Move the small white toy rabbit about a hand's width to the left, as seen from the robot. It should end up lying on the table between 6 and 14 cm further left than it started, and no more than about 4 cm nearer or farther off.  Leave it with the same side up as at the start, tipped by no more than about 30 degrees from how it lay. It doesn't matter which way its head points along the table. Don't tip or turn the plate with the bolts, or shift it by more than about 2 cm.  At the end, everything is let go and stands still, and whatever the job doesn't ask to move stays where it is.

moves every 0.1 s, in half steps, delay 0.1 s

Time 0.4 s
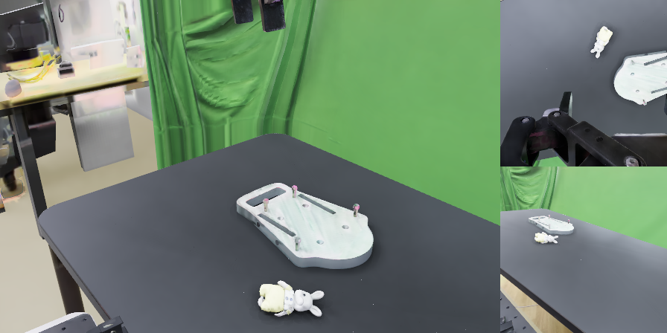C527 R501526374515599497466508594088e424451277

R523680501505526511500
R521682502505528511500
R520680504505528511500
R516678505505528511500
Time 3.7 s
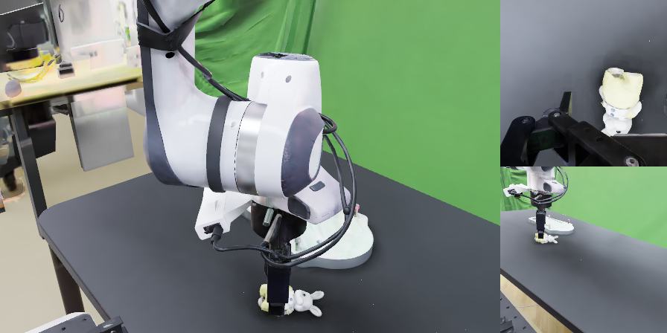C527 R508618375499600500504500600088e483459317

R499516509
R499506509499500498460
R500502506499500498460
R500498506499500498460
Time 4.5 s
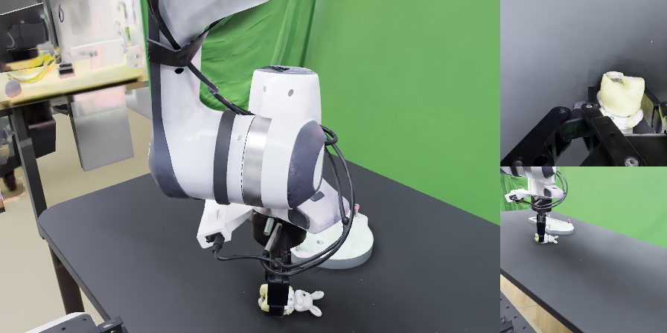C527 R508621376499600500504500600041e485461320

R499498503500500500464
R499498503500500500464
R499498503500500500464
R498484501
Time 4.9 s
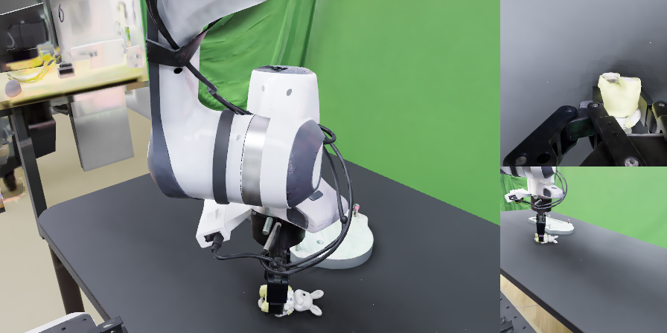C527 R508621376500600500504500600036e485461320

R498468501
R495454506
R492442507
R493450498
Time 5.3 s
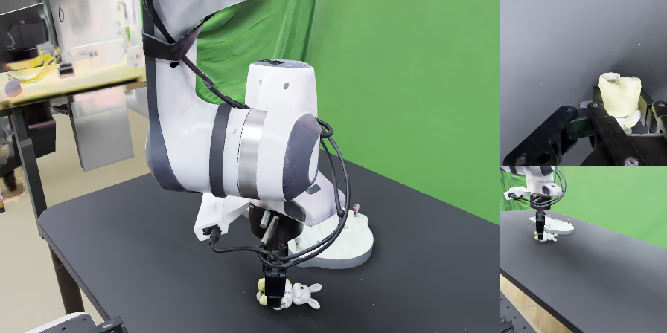C527 R507619379500600501505499600036e484460319

R497464490
R498478482
R499488477
R497492478
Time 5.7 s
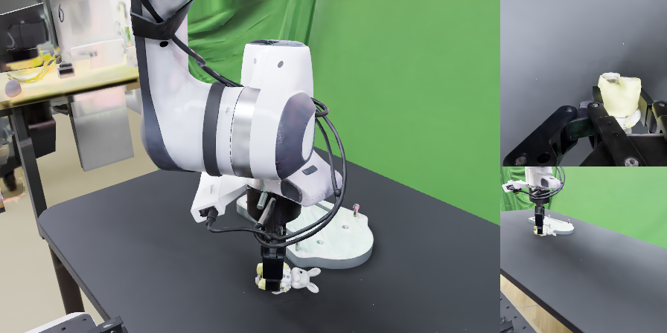C527 R507614381501600501505499600036e481458317

R497492478
R497492482
R498492488
R498494494
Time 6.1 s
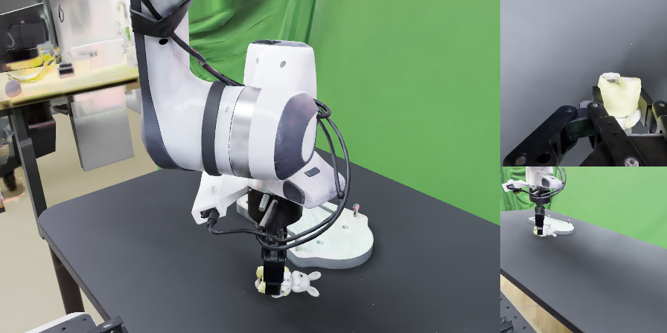C527 R507614378499600500504500600036e481458316

R499496498
hold
hold
hold
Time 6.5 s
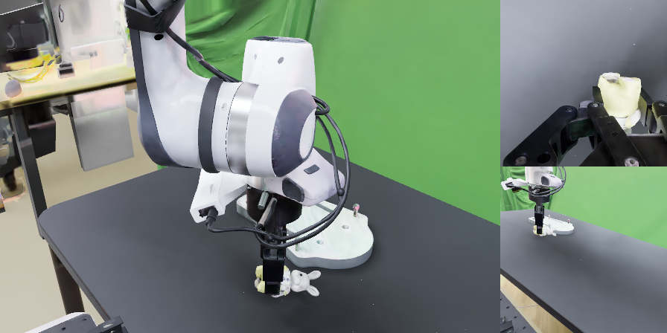C527 R507613378500600500504500600036e479457315

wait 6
R487498519
R475494533
R457494555
R444496574
R449498566
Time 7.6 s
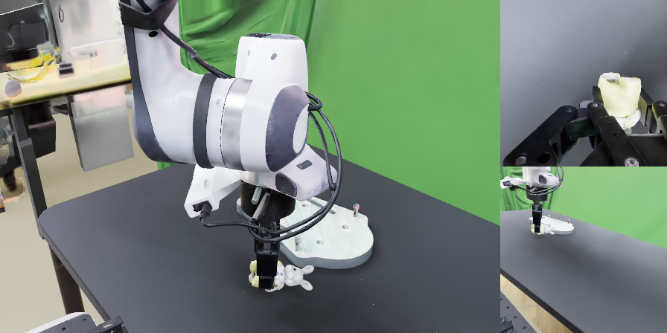C527 R503612381500600500503500600036e479457316

R453508565
R460516559
R467522554
R474530546
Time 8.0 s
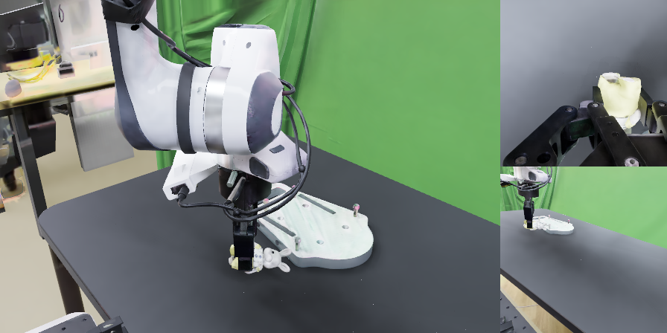C527 R496611389500600500502500600036e477458320

R482534537
R490536528
R495534525
R498528521
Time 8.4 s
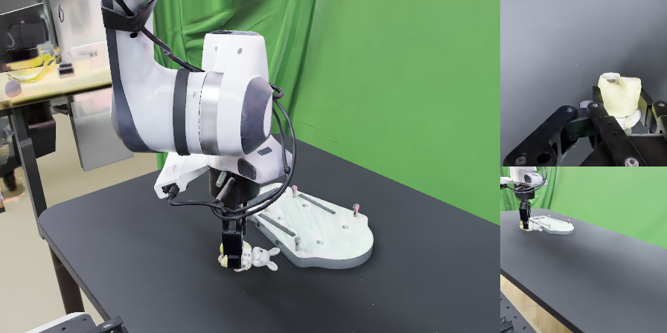C527 R492615393498600500503500600036e478460324

R502526518
R502526518
R503526516
R501526516
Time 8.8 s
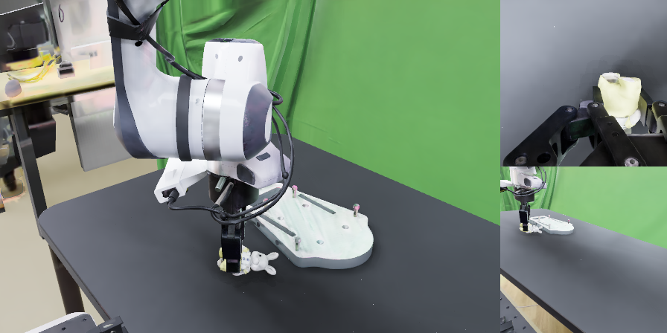C527 R492617394498600499503502600036e479462326

R501524516
R501520516
R501516516
R503512516
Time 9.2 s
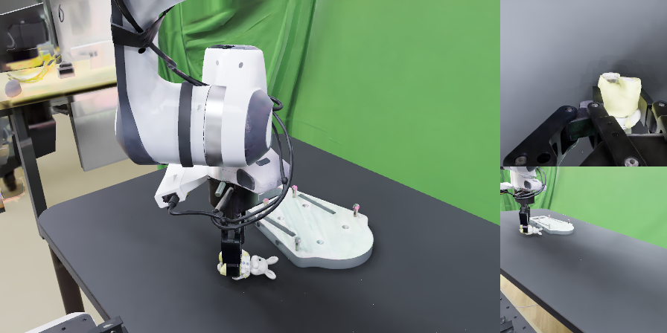C527 R492619394498600498503502600036e480463327

R503510516
R500510515
R501508510
R500504506
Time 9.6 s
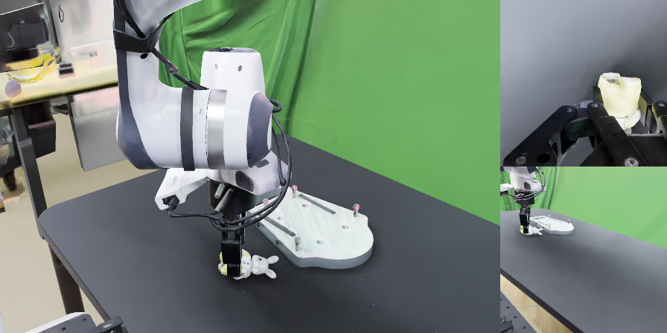C527 R492620395499600499504501600036e480464328

hold
hold
hold
hold
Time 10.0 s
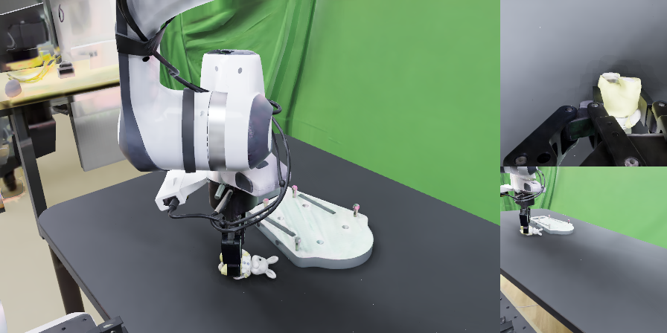C527 R492621396499600500504500600036e480465329

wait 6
R501496497500500500540
R499494498500500500540
R499492498500500500540
R499488498500500500540
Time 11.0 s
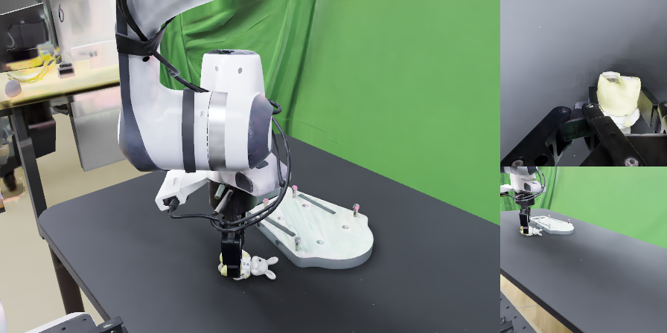C527 R492621396499600500504500600048e480464329

R499466496500500500535
R499444496500500500525
R498414492500500500516
R498392486498498501506
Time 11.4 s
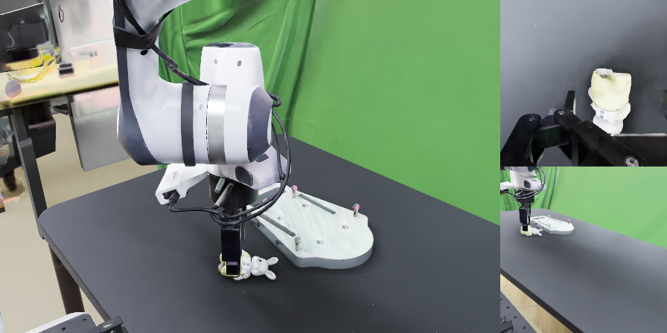C527 R492617398500600501505499600085e479463327

R498390480
R496396474
R495430472
R494462473
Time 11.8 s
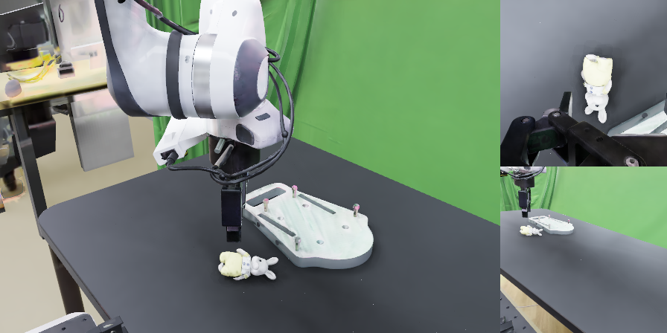C527 R493603399501600502505498600088e473456319

R492486475
R493498477495498506500
R492500482495498506500
R493500483497498505500
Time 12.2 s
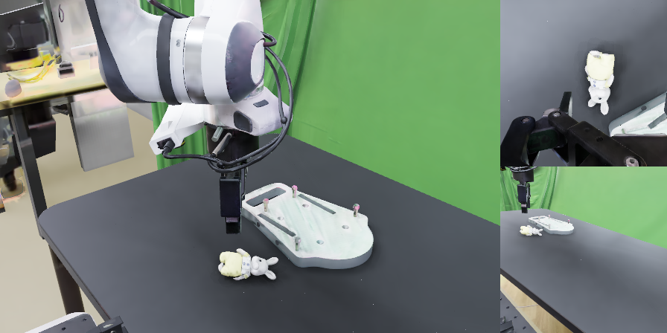C527 R493599397501600501504499600088e469454316

R495498489
R498496492
R498496494
R499496498
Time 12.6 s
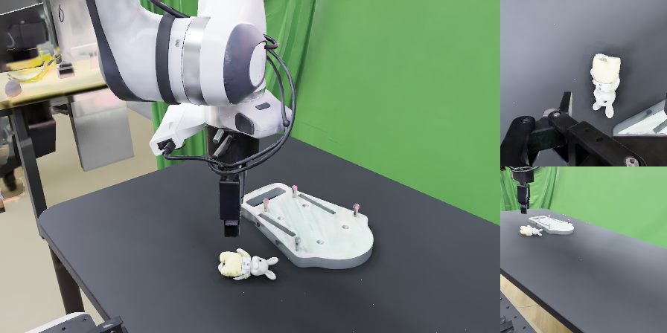C527 R492600396499600500503500600088e469453315

hold
hold
hold
hold
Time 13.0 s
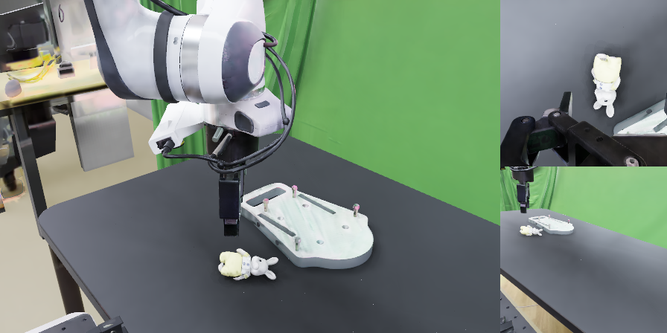C527 R492599396500600500503500600088e469453315

hold
hold
hold
hold
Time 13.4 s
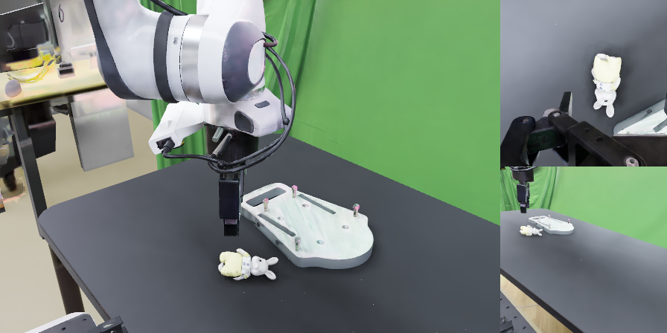C527 R492599396500600500503500600088e469453315

hold
hold
hold
hold
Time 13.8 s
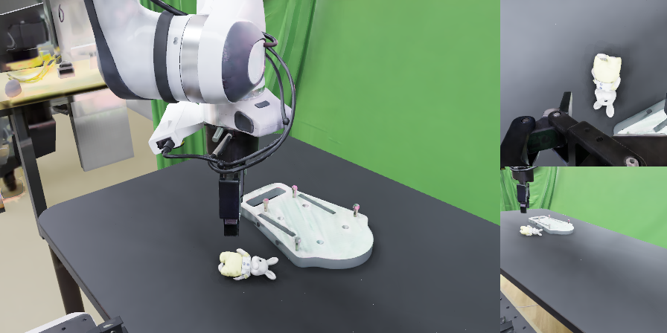C527 R492599396500600500503500600088e469453315

hold
hold
hold
hold
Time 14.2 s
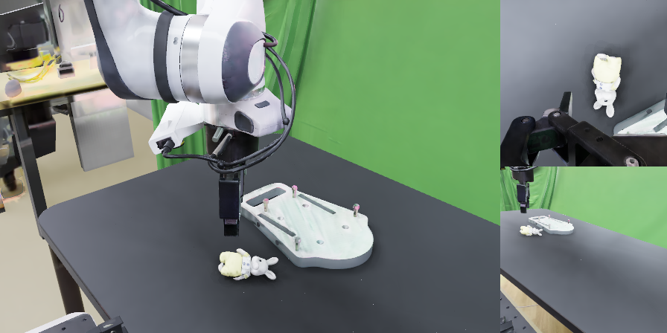C527 R492599396500600500503500600088e469453315

done
